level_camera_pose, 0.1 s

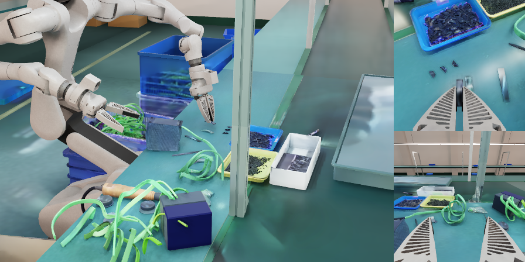R -236 624 1585, 89 37 -27, -29 0 -96, 119. L 57 770 1992, 25 94 -24, -71 0 -71, 12. Camera 820, 0 38 92, 100 0 0
R441656646589537473471500404119 L514693748525594476429500429012

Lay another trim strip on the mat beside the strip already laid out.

L515698752525594476431500428008
